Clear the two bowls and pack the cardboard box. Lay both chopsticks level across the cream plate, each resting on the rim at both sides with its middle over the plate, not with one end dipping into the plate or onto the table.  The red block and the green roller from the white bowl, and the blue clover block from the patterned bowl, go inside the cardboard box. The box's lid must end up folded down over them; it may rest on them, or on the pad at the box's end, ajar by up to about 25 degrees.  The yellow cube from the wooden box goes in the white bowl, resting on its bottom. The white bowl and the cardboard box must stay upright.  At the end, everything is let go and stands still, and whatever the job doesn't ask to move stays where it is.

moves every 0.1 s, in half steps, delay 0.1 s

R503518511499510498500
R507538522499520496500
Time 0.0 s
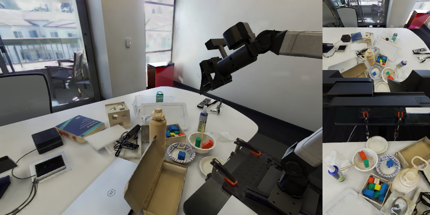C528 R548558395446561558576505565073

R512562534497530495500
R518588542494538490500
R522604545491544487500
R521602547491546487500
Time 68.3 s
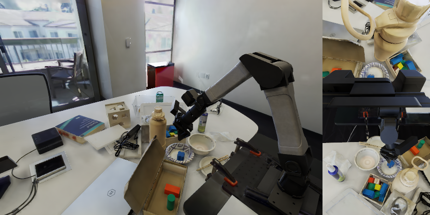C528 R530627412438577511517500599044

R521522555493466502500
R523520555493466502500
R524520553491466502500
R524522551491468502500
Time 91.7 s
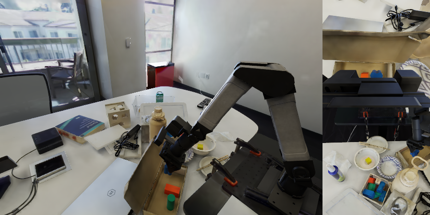C528 R518641369447584514532504595034

R500536508
R493526511
R489518512
R489520510
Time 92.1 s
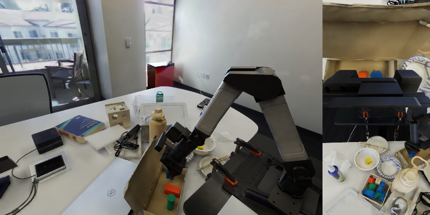C528 R519647369449585515533503594034

R492518508
R492516508
R494516507
R492518508
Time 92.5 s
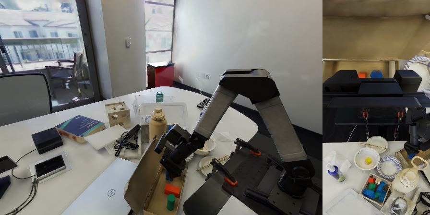C528 R519649369449585515533503594034

R494518507
R494514507
R492506506
R492502508501500502515
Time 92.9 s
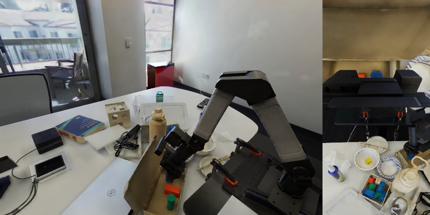C528 R519651369449585515533503594034

R492502506500500502515
R494502507500500502511
R495502505
R495502505
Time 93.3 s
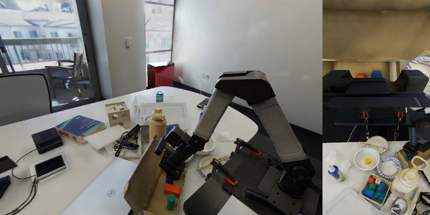C528 R518651369449584515533503594048

R495502505
R495500503
hold
hold
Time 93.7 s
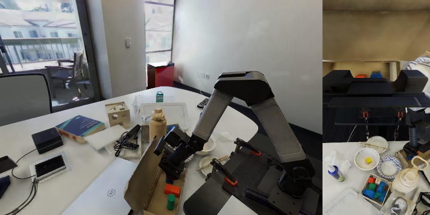C528 R518652369448584515533503594048

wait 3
R496478501
R493458504
R485428500
R476400498
R463372493501500502495
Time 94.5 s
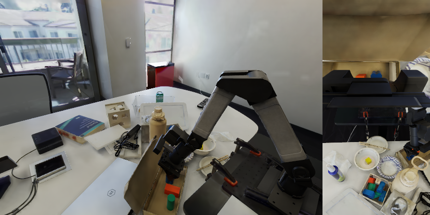C528 R517646370449585515533503594048

R458360487500502500495
R463360474499502496494
R473366466498502491500
R483376469497504487495
